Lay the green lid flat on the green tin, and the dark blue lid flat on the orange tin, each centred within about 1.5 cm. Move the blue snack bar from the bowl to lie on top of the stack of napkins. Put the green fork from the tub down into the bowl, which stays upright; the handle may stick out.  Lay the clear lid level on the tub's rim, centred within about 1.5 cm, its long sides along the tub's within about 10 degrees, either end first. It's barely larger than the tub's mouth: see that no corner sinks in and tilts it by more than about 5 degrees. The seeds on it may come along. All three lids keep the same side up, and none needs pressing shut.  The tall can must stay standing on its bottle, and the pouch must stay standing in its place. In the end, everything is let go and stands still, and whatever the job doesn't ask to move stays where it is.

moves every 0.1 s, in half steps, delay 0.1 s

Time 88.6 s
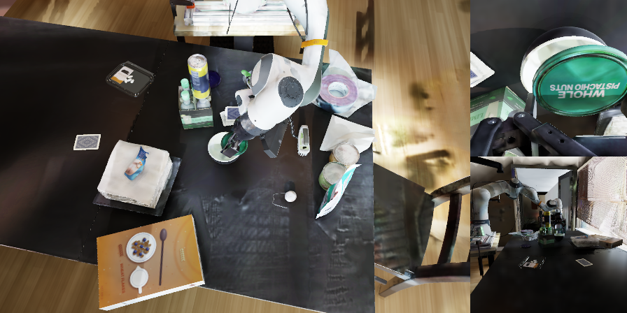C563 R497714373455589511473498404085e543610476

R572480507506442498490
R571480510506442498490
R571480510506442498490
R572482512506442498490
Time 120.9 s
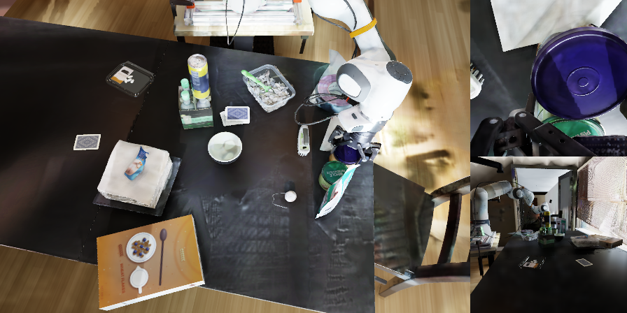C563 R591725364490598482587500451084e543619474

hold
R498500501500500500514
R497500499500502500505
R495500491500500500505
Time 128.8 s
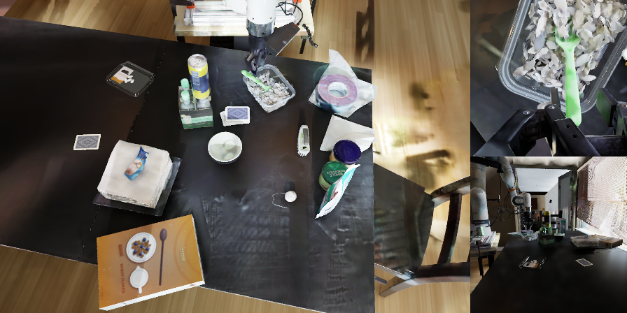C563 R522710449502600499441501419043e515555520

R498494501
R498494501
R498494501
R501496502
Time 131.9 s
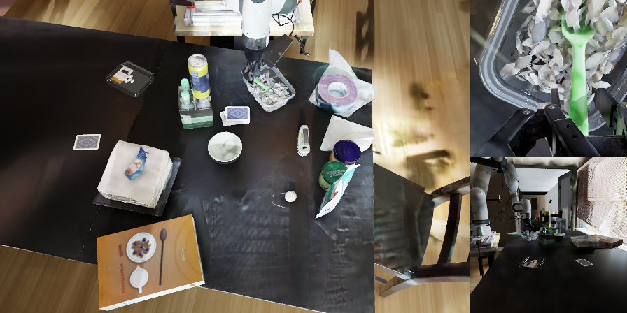C563 R519725450502600499448500415043e516562505

hold
hold
hold
R499496503
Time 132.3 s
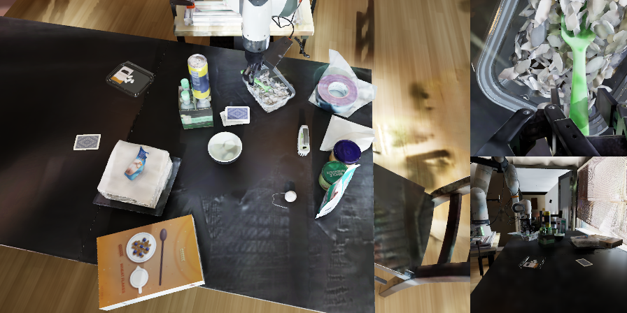C563 R519725450502600500448501414043e516563504

R499496503
R499496503
R499496503
R499496503
R499496503
R499496503
R499496503498500501460
R499496503498500501460
R499496503500500500462
R499496504500500500472
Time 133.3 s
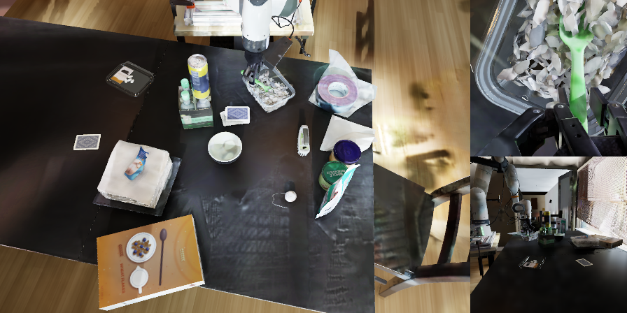C563 R519725449502600499448500414019e516563504

R501496504500500500481
R501496504500500500484
R501498504500500500484
R501498502500500500484
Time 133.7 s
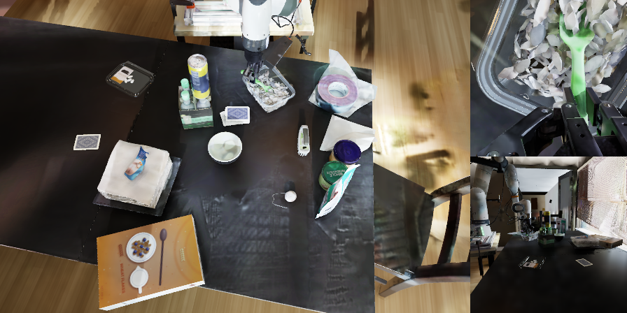C563 R519725450502600499448500415017e516562505

hold
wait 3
R502490499
R502480499
R502466499
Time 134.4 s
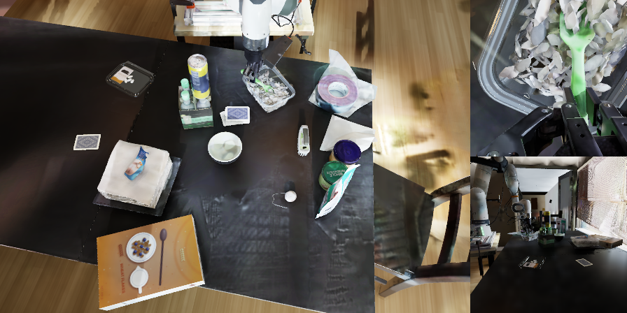C563 R519724449502600498448500415017e515562506

R500454500
R497440499
R497430497
R494422487
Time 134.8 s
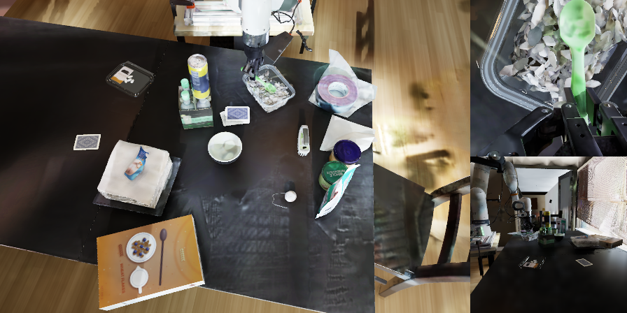C563 R518718448502600498448500415017e515558512

R491416480
R485422463504500505490
R480430446507500508490
R476452428509502514490
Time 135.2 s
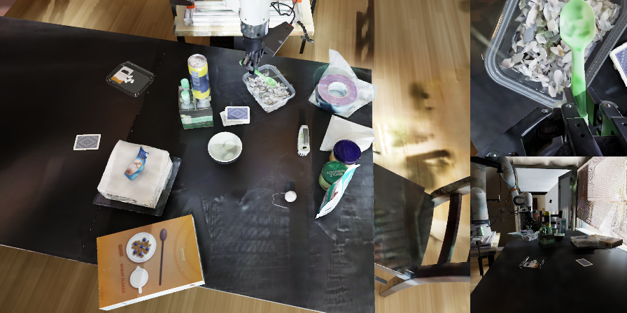C563 R517706444502600498449500414017e513555520

R471472415511502515490
R469496407513502519490
R467516401516502522490
R465530398517502524490
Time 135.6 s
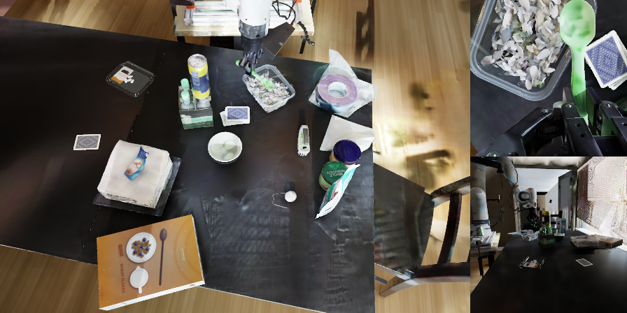C563 R513700434496600502449500414017e513555518

R465538396517502526490
R463538392517502526490
R463534390516500528490
R467528389515500526490
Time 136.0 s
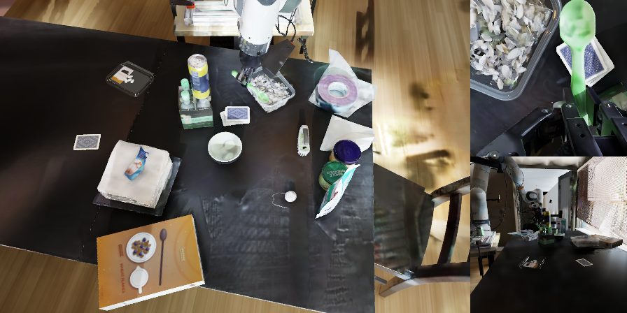C563 R509701421487599508449501414017e515561507

R468524388513500525490
R468516388512500523490
R467510391511500521490
R457506396508500518490
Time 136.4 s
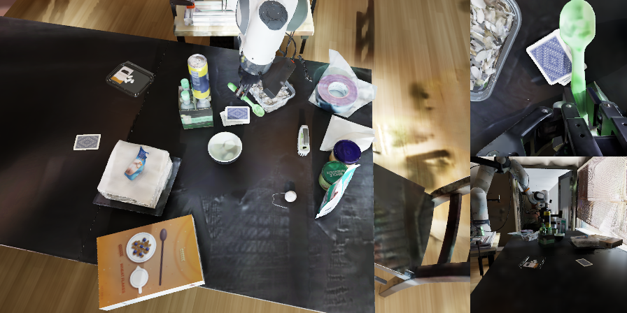C563 R505701408480597513449501414017e517568498

R448504402507498515490e518570428
R434502410506498511490e510564435
R428502419505496509490
R428504425504498507490
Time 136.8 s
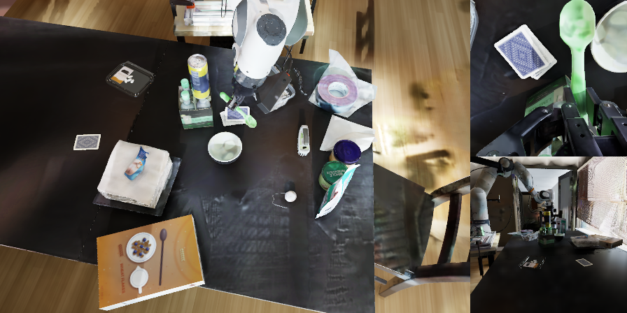C563 R497697396475596514449499414017e517574491

R431506433506498504490
R449512450505498503490
R453522455504498501490
R459528461
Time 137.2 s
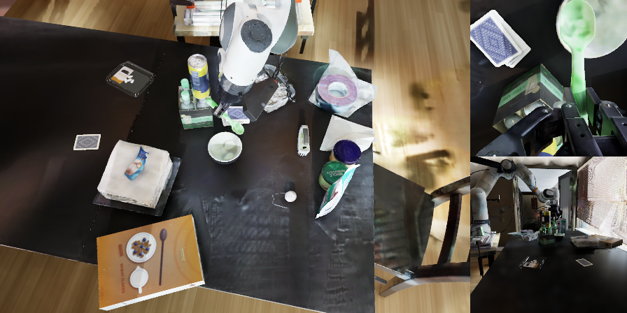C563 R488695389474596513450498414017e516578487

R460530463506498500490
R466530467507498502490
R473536471505498503490
R482540477
